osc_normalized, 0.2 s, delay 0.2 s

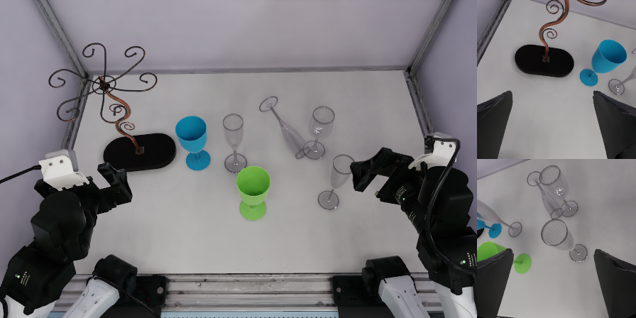R 184 -267 294, 93 13 -34, -1 -93 -37, 90. L 171 307 292, 97 11 -24, 16 -97 19, 90. Camera -184 2 958, 51 2 -86, 0 -100 -3

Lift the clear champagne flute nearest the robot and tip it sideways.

[0.022, 0.032, -0.068, -0.150, -0.099, 0.102, -0.97, 0.102, -0.013, 0.135, 0.075, -0.007, -0.015, -0.99]
